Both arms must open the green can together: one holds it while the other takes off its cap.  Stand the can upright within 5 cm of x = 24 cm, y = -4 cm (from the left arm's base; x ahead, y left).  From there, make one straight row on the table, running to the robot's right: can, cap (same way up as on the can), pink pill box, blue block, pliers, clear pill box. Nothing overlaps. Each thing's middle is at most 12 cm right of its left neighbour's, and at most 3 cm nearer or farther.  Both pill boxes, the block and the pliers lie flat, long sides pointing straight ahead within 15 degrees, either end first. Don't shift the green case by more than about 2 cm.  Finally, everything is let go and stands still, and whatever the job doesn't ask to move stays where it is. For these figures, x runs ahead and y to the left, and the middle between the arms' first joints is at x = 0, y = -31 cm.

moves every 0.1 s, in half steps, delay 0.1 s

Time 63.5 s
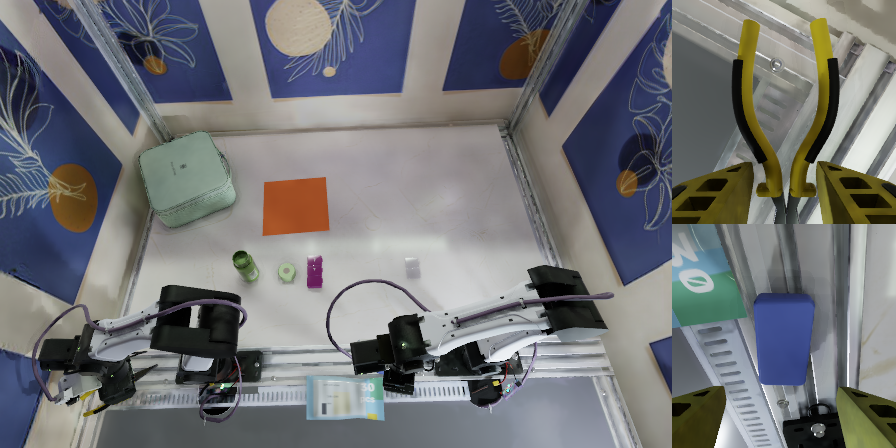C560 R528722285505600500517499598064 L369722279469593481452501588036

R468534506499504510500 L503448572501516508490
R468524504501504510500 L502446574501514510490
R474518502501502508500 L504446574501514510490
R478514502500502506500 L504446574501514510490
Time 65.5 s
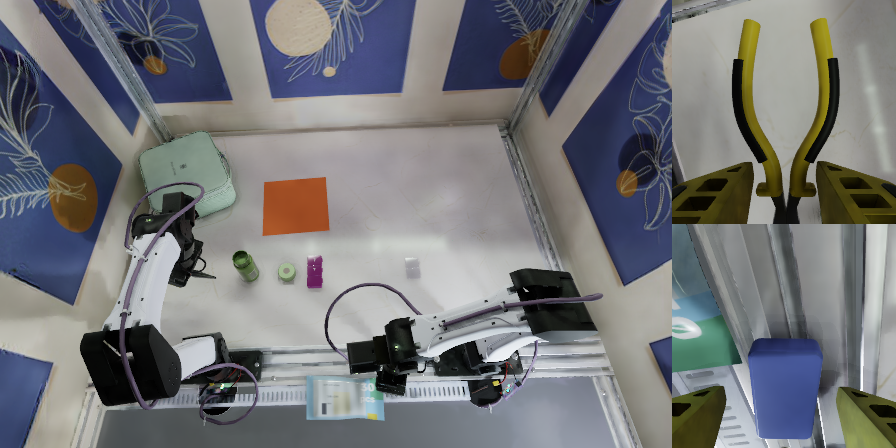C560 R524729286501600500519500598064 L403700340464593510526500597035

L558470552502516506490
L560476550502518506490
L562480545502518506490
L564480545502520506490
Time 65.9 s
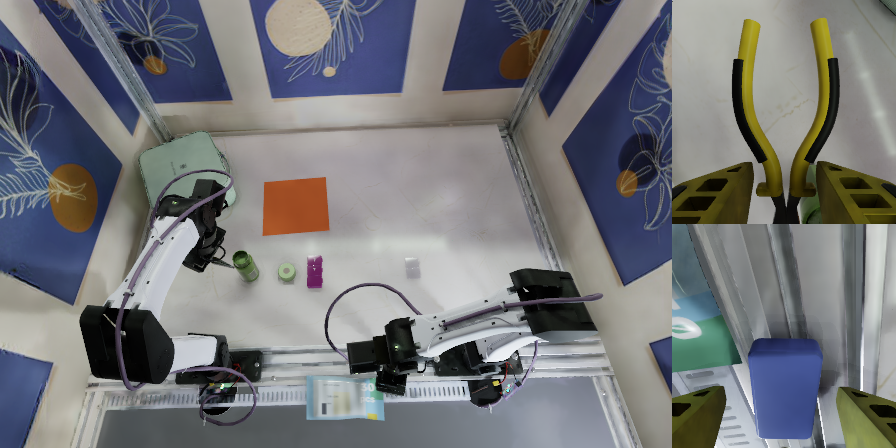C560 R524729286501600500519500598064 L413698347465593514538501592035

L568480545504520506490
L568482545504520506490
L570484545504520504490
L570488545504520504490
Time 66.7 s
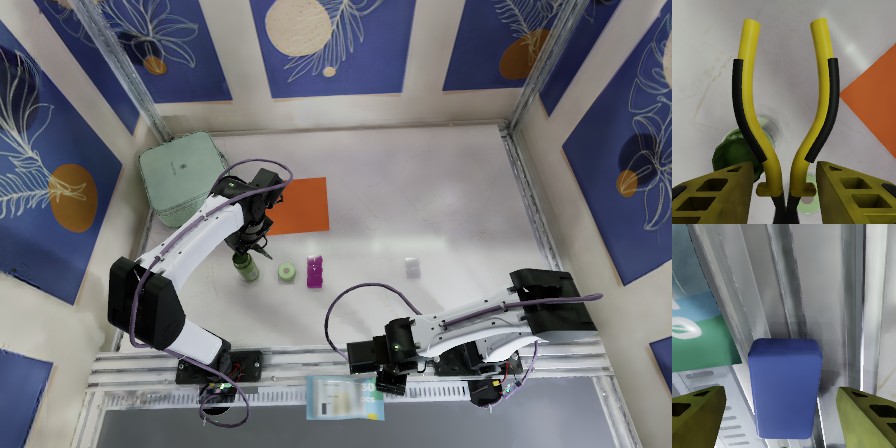C560 R524729286501600500519500598064 L440700357470593522565504576035

L583506540510522501490
L588506543512522499490
L590508543512522499490
L589508541512522497490
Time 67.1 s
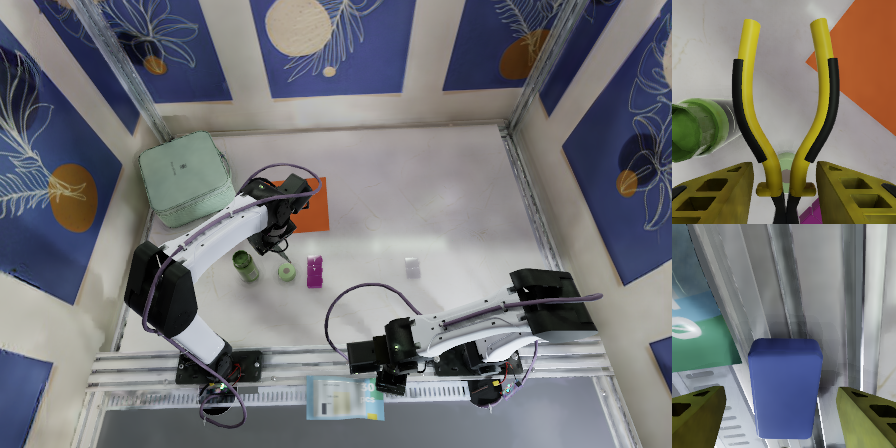C560 R524729286501600500519500598064 L454704359472593525575504566035

L591510539512524497490
L593508537512524497490
L597510531510526497490
L598510527510528497490
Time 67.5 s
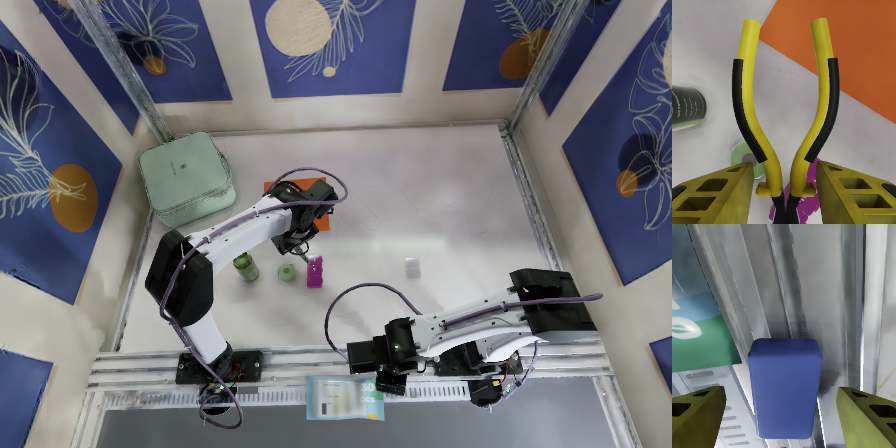C560 R524729286501600500519500598064 L467707361476593529583503556035

L596510525510528497490
L598512519510528497490
L600512516510528497490
L599512514508528497490
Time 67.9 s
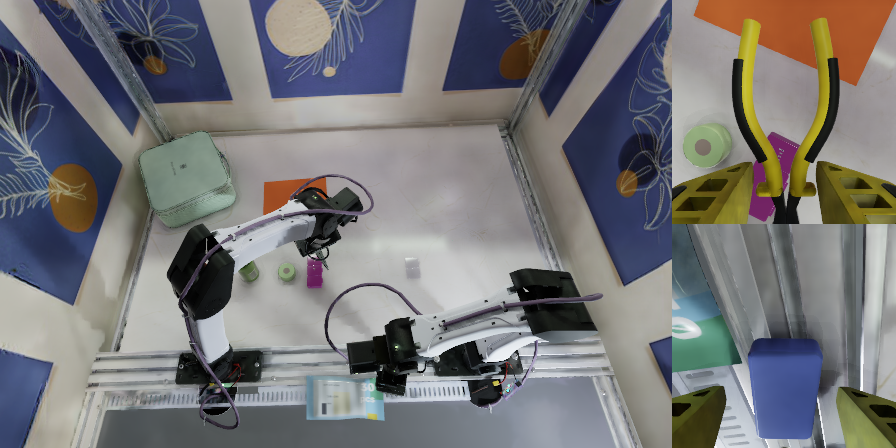C560 R524729286501600500519500598064 L481711360481593532590503543035

L599512510508528497490
L599514507508528497490
L598514503508528495490
L600516496508528495490
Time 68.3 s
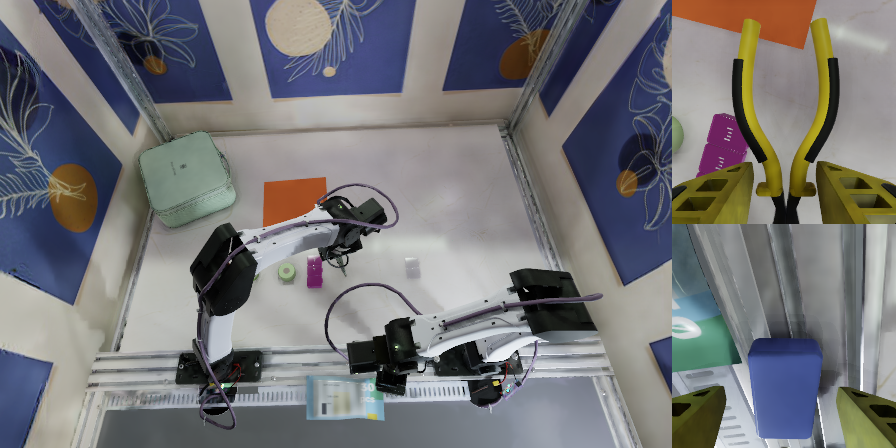C560 R524729286501600500519500598064 L495715357486593535595503530035

L600516494508528495490
L600516492508528495490
L599518488506528496490
L591520489506526496490
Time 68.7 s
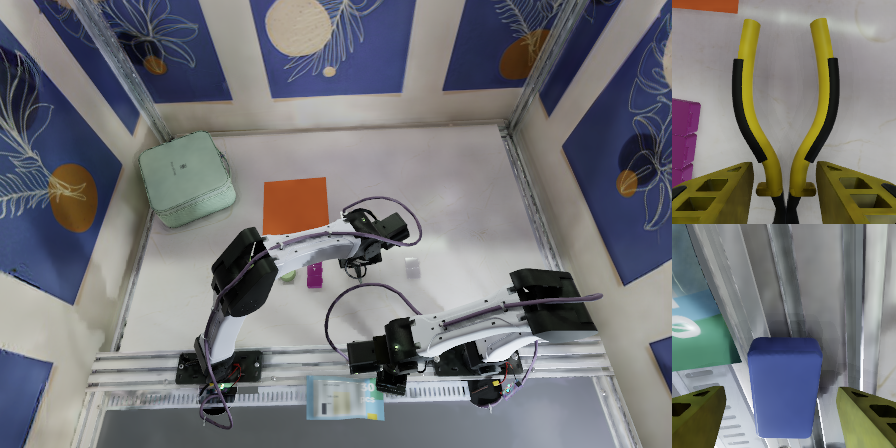C560 R524729286501600500519500598064 L508719353491593537599504516035

L583520490506524494490
L570516493506520494490
L552520502506514494490
L541522509506508494490
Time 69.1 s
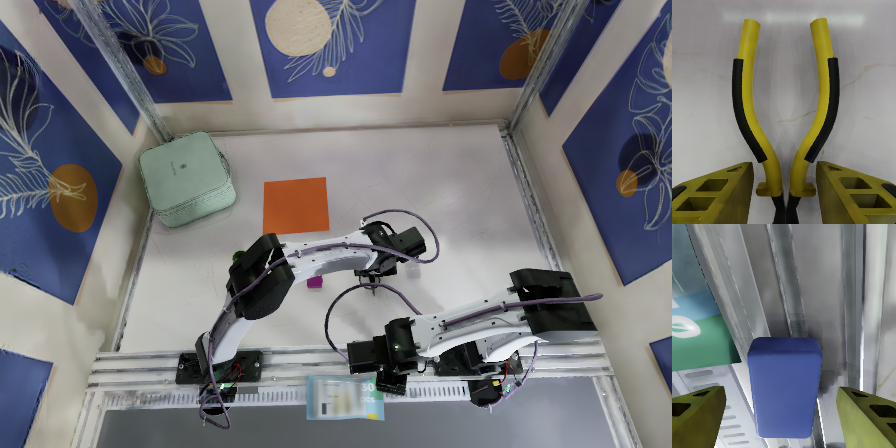C560 R524729286501600500519500598064 L516723349494592538600504505035

L533524514506506494490
L527526514504504494490
L523526510504504496490
L519528509
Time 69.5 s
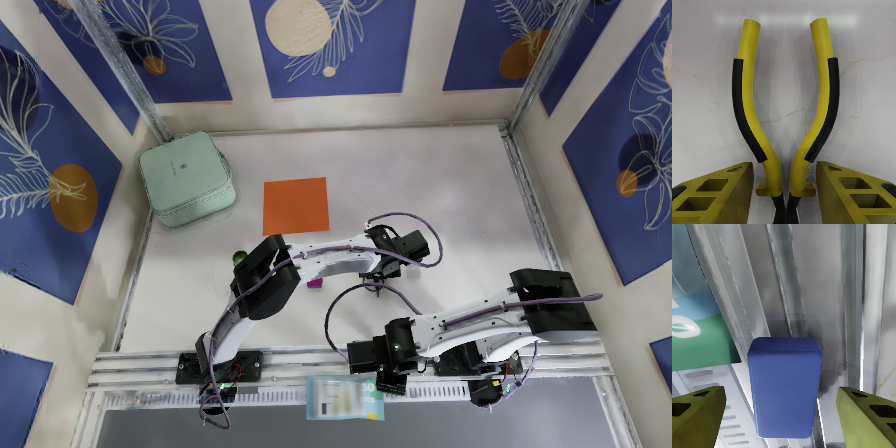C560 R524729286501600500519500598064 L518725350497592539600502504035

L513532507
L510534505
L510532505
L510526505
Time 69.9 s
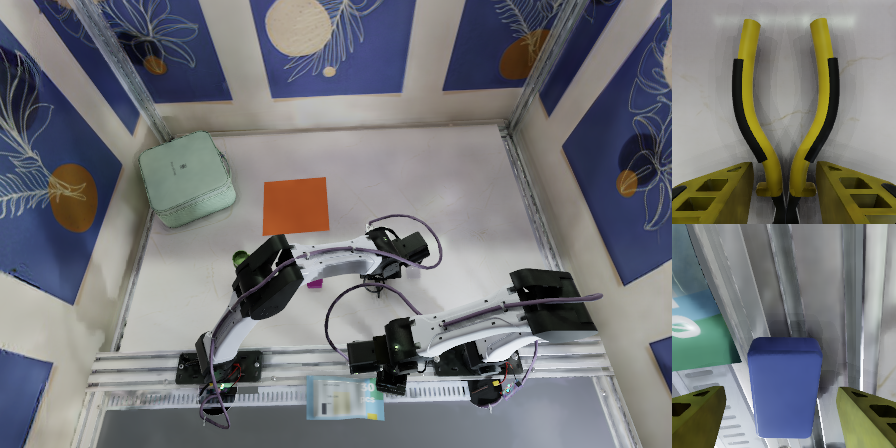C560 R524729286501600500519500598064 L519728350497592539600502504035

L512520505
L510516505
L510516505
L510516505
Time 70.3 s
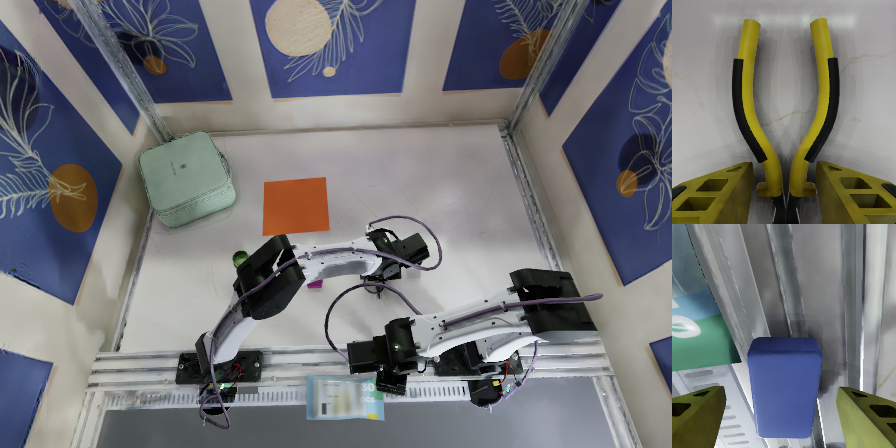C560 R524729286501600500519500598064 L519729350497592539600501504035

L508516505
L506514506
L506506504
L504500504
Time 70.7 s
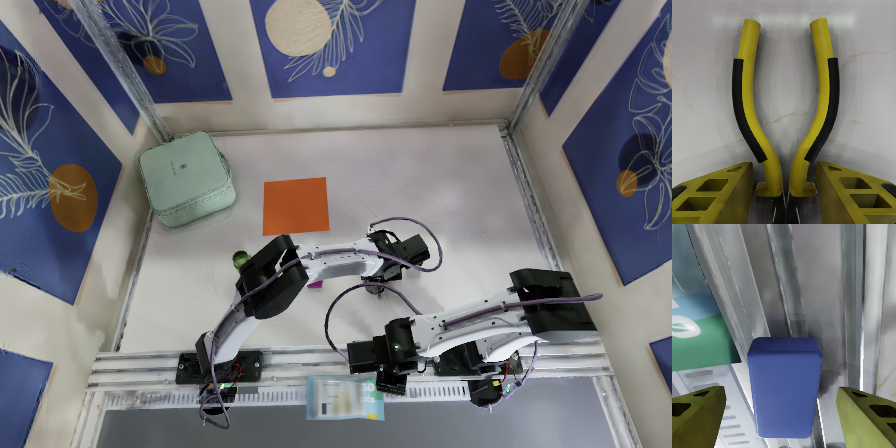C560 R524729286501600500519500598064 L520731350498592539600501503035

L502498504
hold
hold
hold
R498500500500500500460 L500498502500500500520
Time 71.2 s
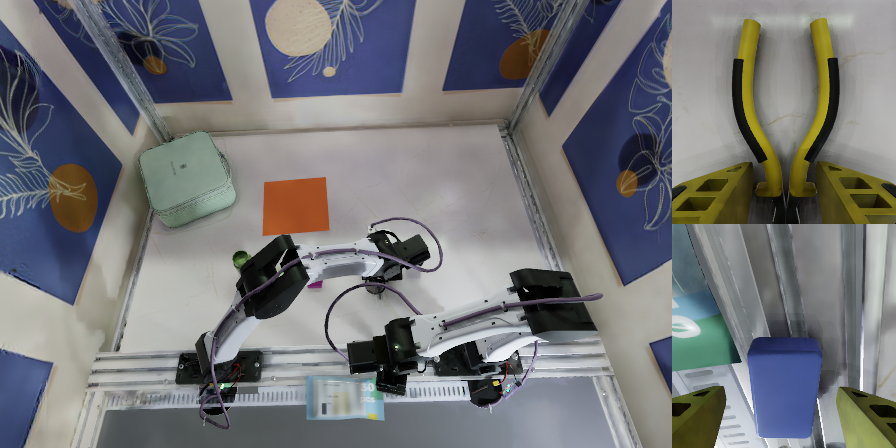C560 R524729286501600500519500598064 L520731350498592539600501502035

R500500500500500500460 L500498502500500500520
R500500500500500500460 L500498502500500500518
R500500498500500500465
R500500498500500500465
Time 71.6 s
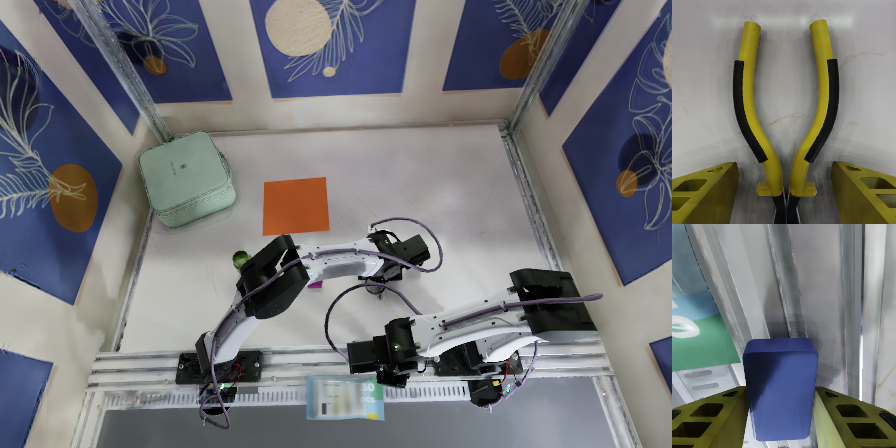C560 R524729286501600500519500598036 L520731350498592540600501502054

R500500498500500500465
hold
L500480500
L498462500
L488446501
L470438498
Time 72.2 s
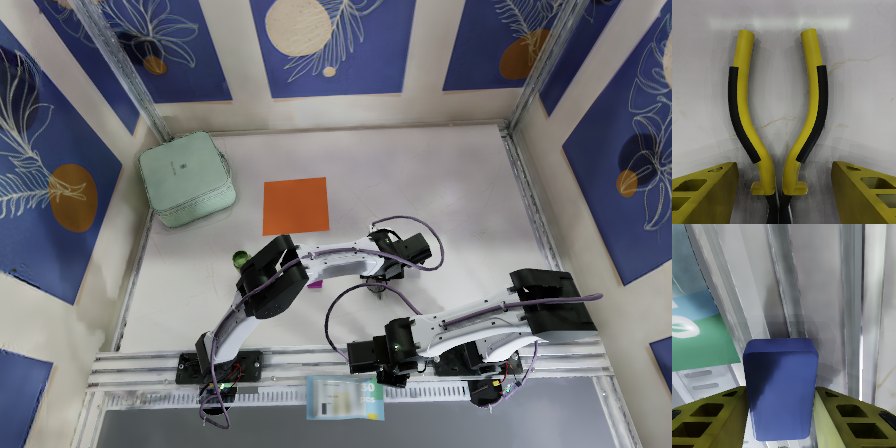C560 R524729286501600500519500598036 L522729351500591540600499502054

L441436494
L423426494496500500500
R496484504500504500490 L401428495
R495466510500506500490 L392438500494498500500
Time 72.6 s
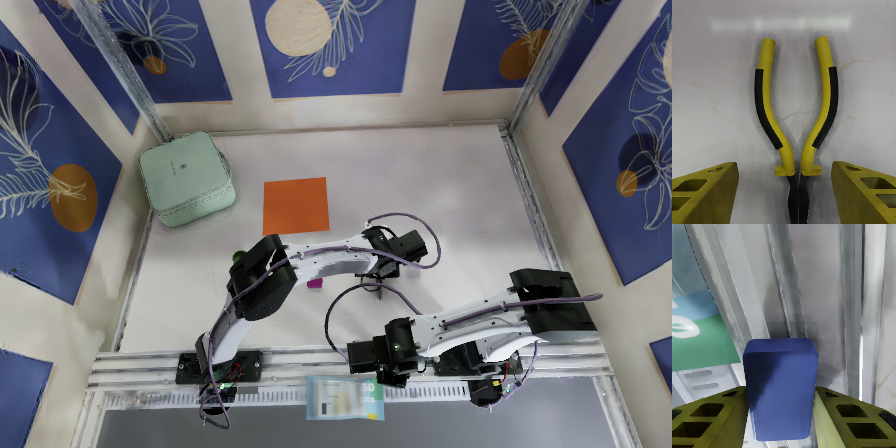C560 R525729286501600500519500598036 L514722350499591541600500501054

R493452513500508500490 L395454496492498501500
R475442534498522504490 L403460491490500499500
R464442555498534506490 L407462487490502497500
R461452573500546506490 L409460487490502497500
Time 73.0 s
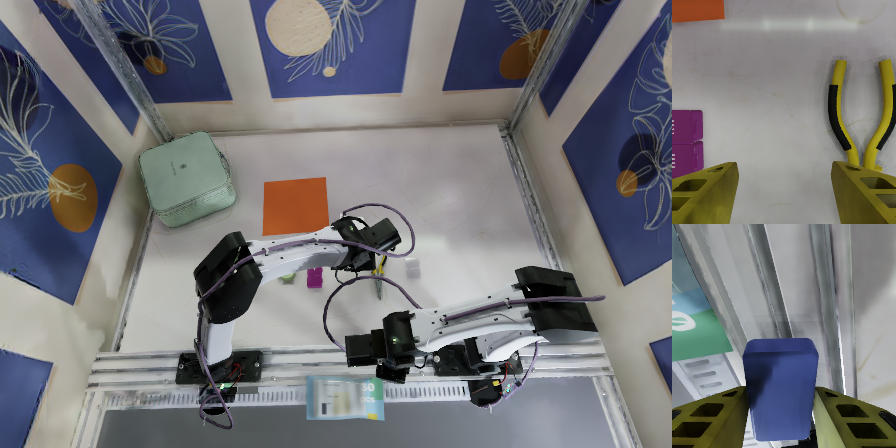C560 R523723291502600500528500596036 L499717352497592539600502503054

R462462577500550504490 L409458487490502495500
R464476577500550500490 L409460487490502495500
R462484579500552500490 L404466483488502497500
R458488581500554500490 L404468481488504499500
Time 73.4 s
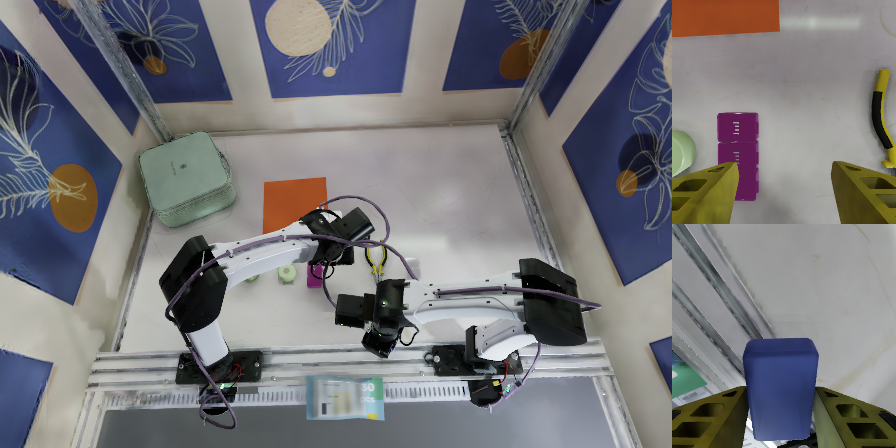C560 R519719302501600499550500587036 L488711353498592538600501503054

R456490582500554502490 L404470479488504499500
R454490584500556502490 L404470475486504499500
R456492584500556504490 L404472473486504499500
R454492586500556504490 L406472473486506499500
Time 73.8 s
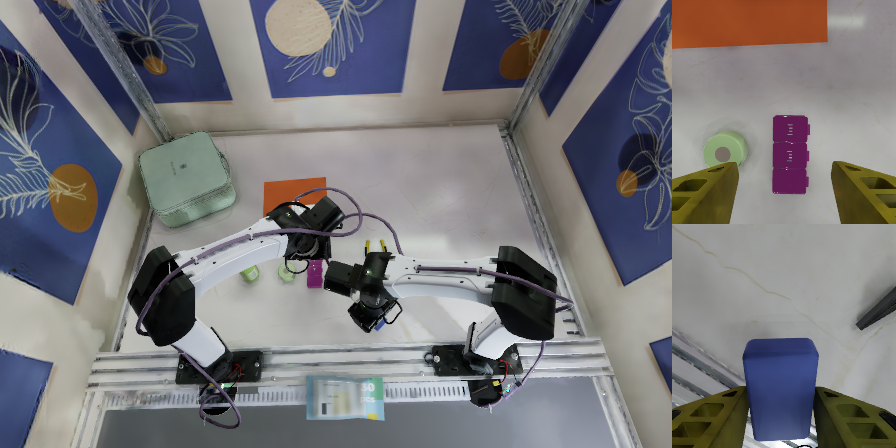C560 R513719317502600499574499567036 L473706354498593536600500505054

R454492586500556502490 L406476471486506499500
R454492586500558502490 L408476471486506499500
R456494584500558502490 L409478469486506497500
R460496583500558502490 L411478467486508497500
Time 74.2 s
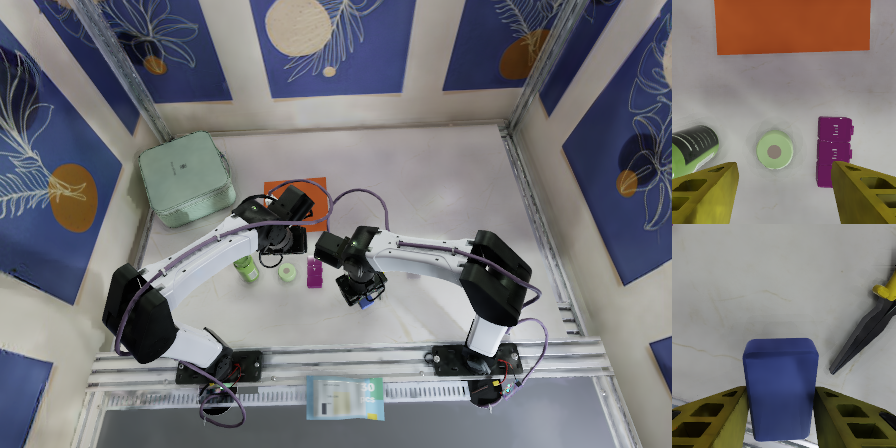C560 R507719329501600499588499547036 L461701355497594535600501505054

R462500583500560500490 L411478467486508497500
R462508583500560500490 L415480464486508497500
R464514583500560500490 L417480464486510497500
R474532560500546500490 L427482465486510495500
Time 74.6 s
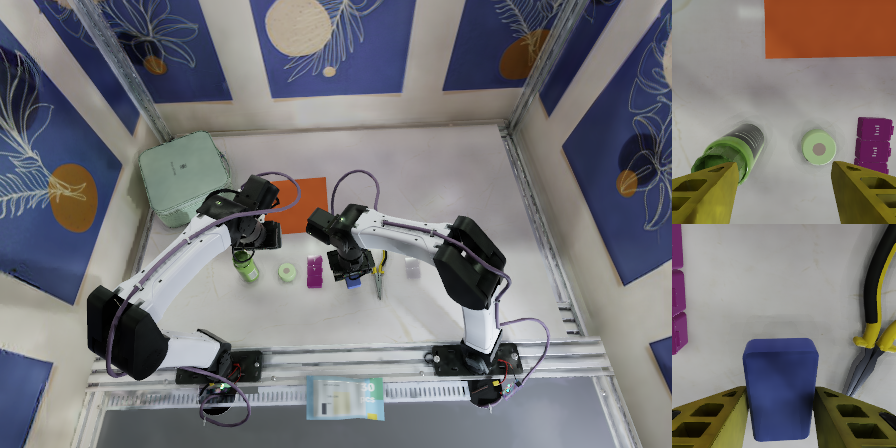C560 R501720344500600499599500516036 L444697355496595532600502506054

R483548539500532500490 L437482467487510493500
R488546521500518500490 L437476469489510493500
R485540517502510504490 L434466473491510491500
R487536515502508504490 L434460477495510490500
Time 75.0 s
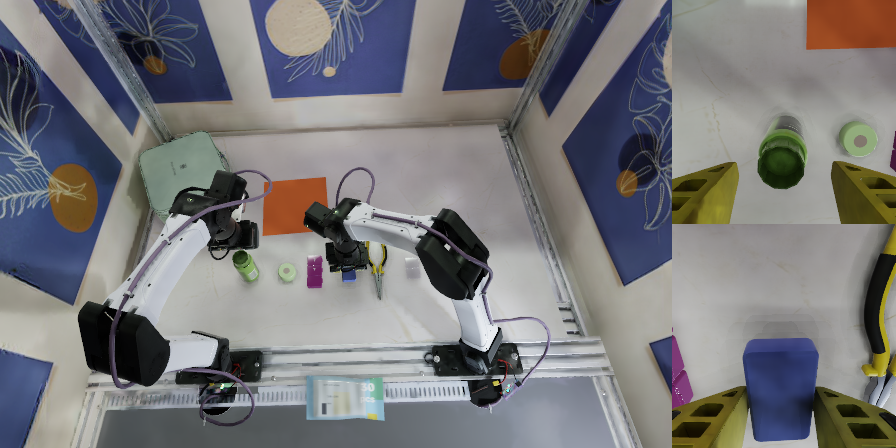C560 R500725347502600498600498505036 L432696353494596526600504506054

R491528513502506504490 L462466481499510490500
R491524513502506504490 L494476478499512490500
R491520511502504502520 L514484479499512488500
R493518511500504502520 L515484483501508488500
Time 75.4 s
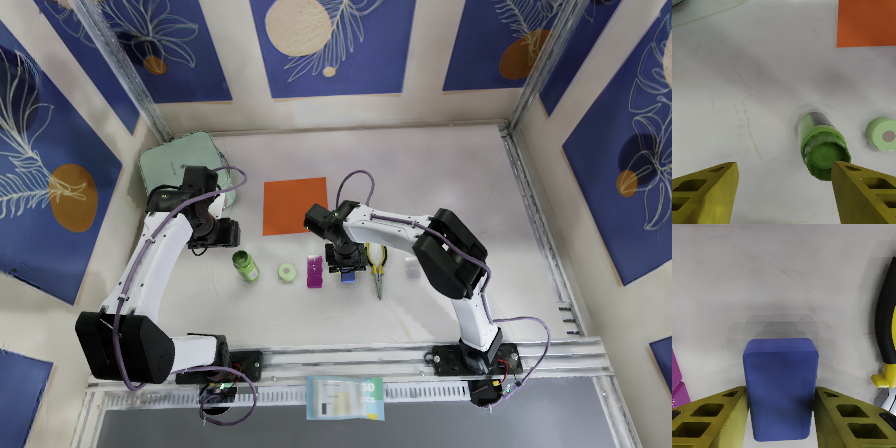C560 R500727347501600499600499504036 L424693353494597524600505504054

R493516511500504502518 L513482485503504490500
R493516511 L511482485503502490500
R493514509 L509484487503500492500
R492506507 L505490492502500494500
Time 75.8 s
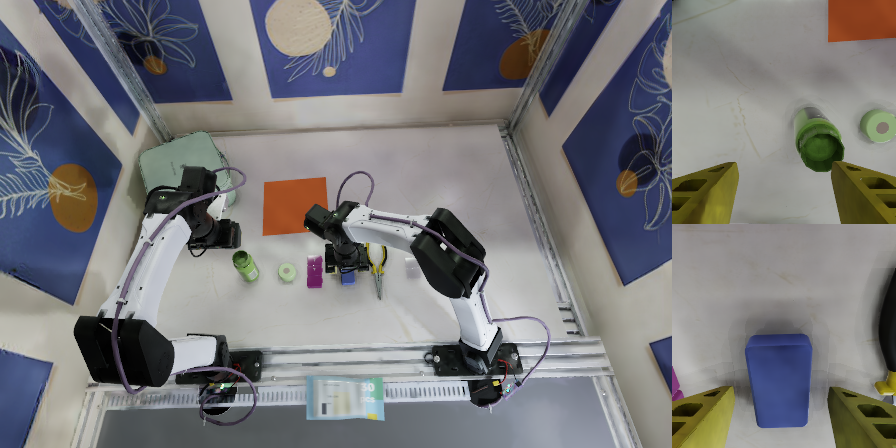C560 R500728348502600499600498503054 L425692352497597525600502502054

R494470504 L504498496
R496438502
R496428502
R502408498
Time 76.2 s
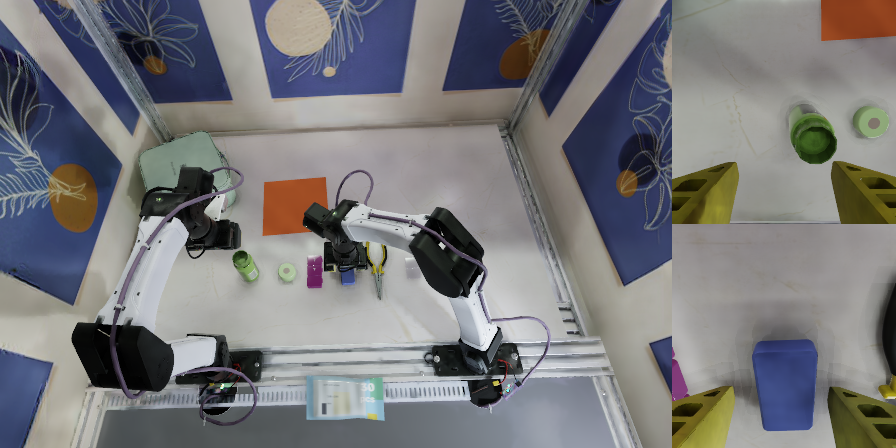C560 R498727349501600499600500502054 L426691351500597525600500502054

R509396491
R513384489
R513392489
R517400485500500500500
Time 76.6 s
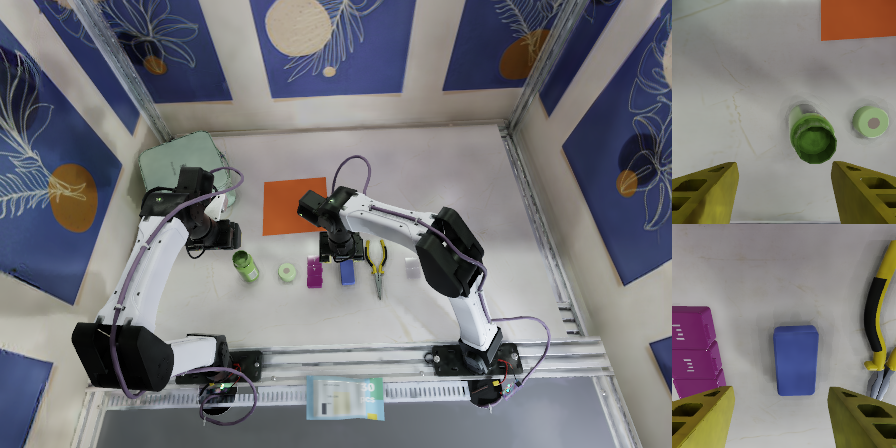C560 R496715351500600500600500502054 L426691351500597525600500502054

R521408482
R519412483500500502500
R515414485
R517422485502498504500
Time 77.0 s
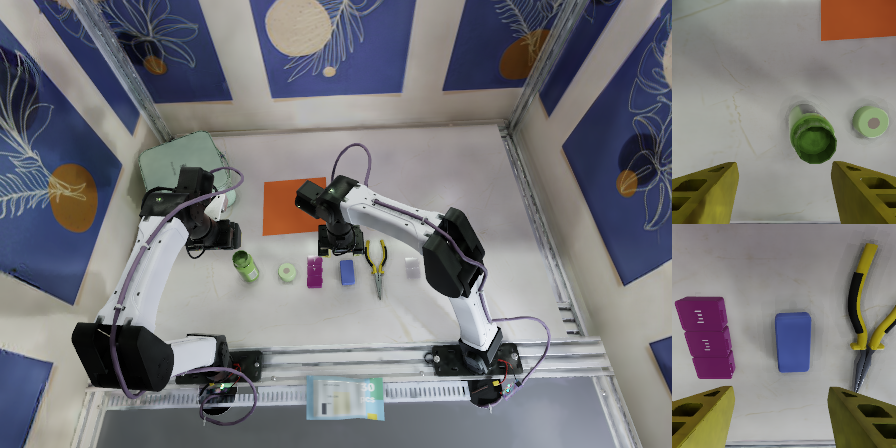C560 R497708351501600499600499502054 L426691351500597525600500502054

R515428487
R515432487502498504500
R513434487504498506500
R511436487504498506500
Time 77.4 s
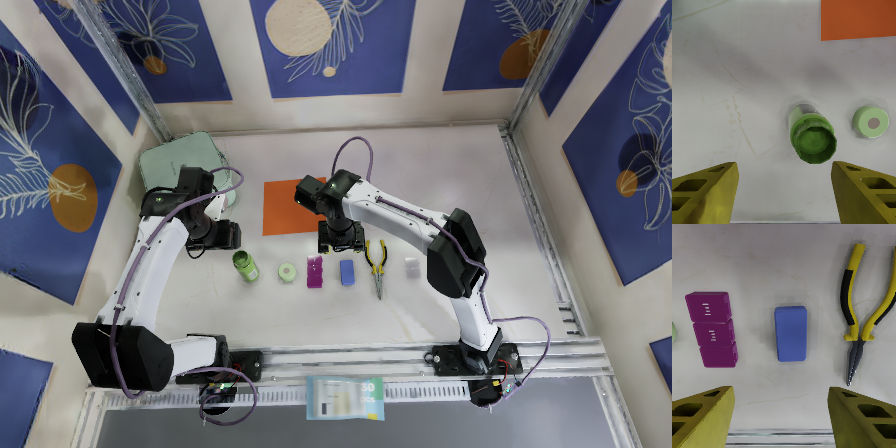C560 R497704350500600499600500502054 L426691351500597525600500502054

R511436487504498506500
R509438489504498506500
R511444489504498506500
R511450489502498506500
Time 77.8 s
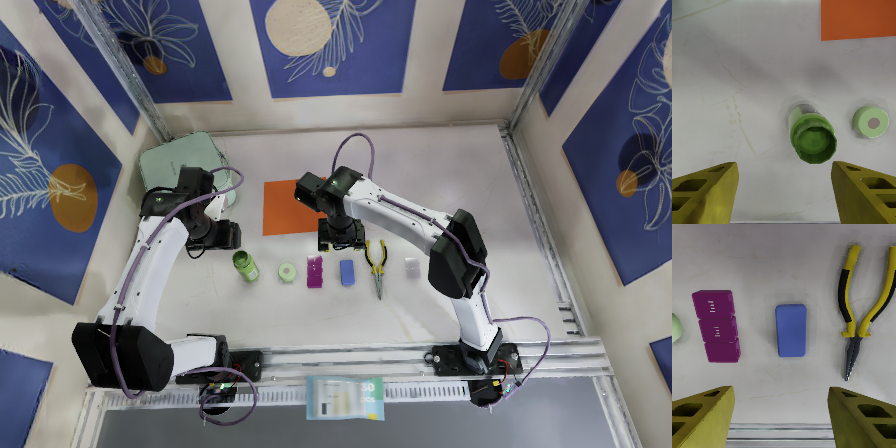C560 R497702351500600500600500502054 L426691351500597525600500502054

R511452487
R511452489
R511454489504498504500
R507458491504498504500
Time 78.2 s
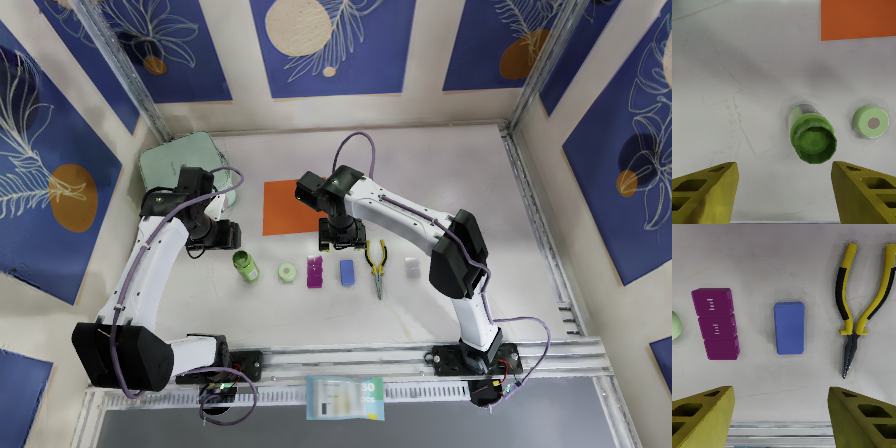C560 R498700350500600500600500502054 L426691351500597525600500502054

R506472494
R502492496
R502506498
R498508498
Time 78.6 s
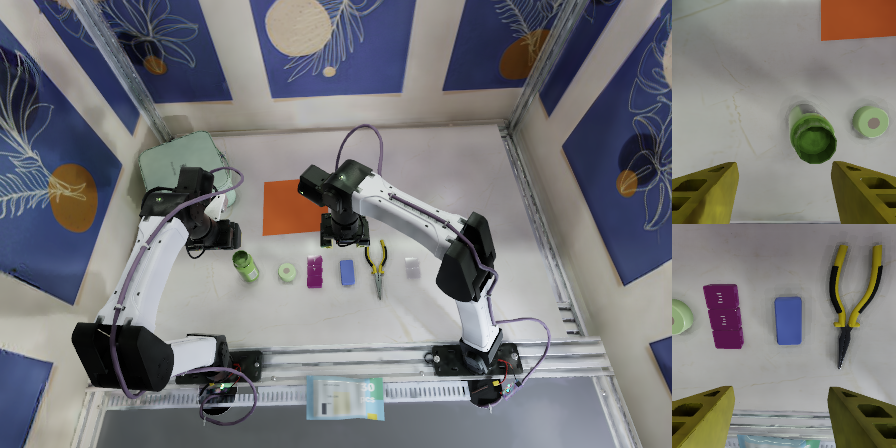C560 R499694349497600502600503502054 L426691351500597525600500502054

R498508500
R498508502
R498508502
R498508502
R498508502
R498508502
R498508502
R498508502
R498508502
R498508502
R498506502
R498506502
R498504502
hold
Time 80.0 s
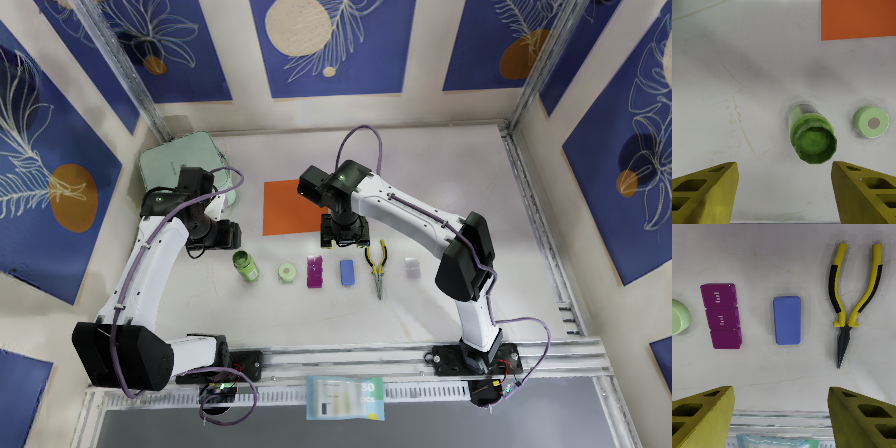C560 R499695349498600501600502502054 L426691351500597525600500502054

hold
hold
hold
hold
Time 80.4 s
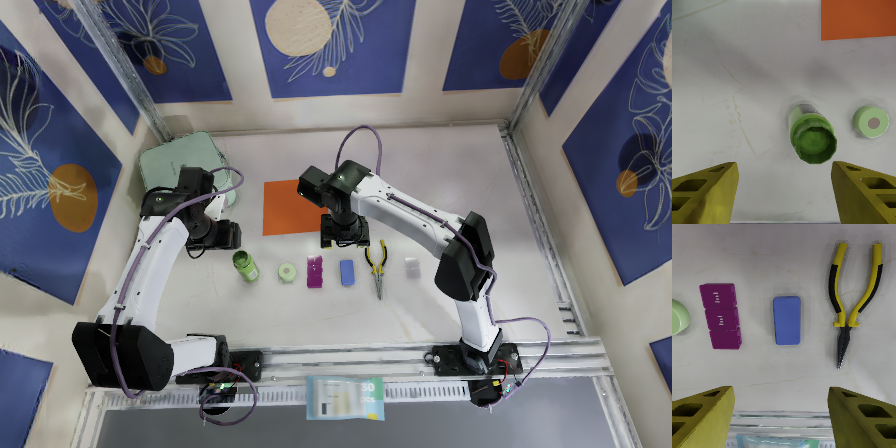C560 R499695349498600501600502502054 L426691351500597525600500502054

hold
hold
hold
hold
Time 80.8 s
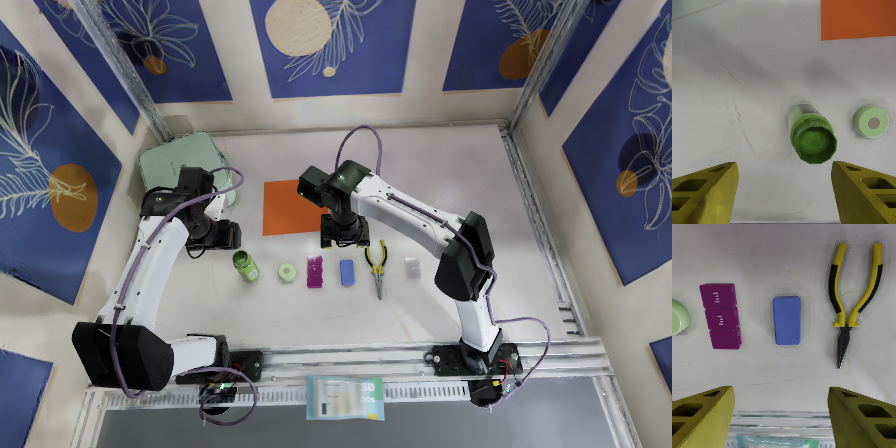C560 R499695349498600501600502502054 L426691351500597525600500502054

hold
hold
hold
hold
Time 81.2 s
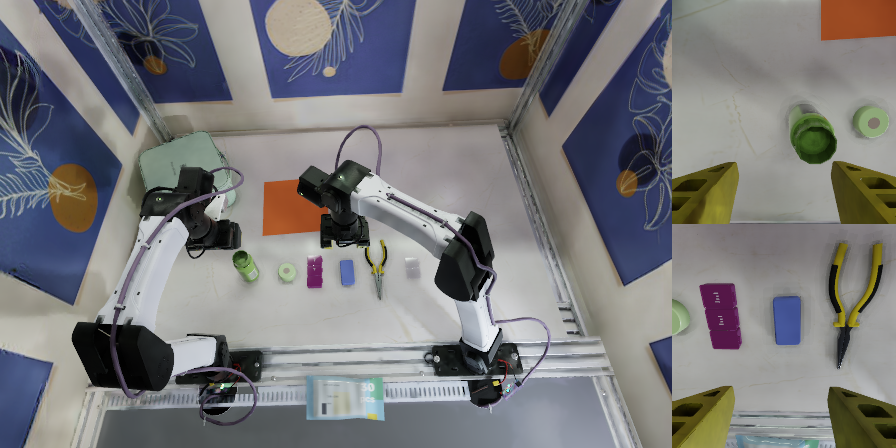C560 R499695349498600501600502502054 L426691351500597525600500502054

done
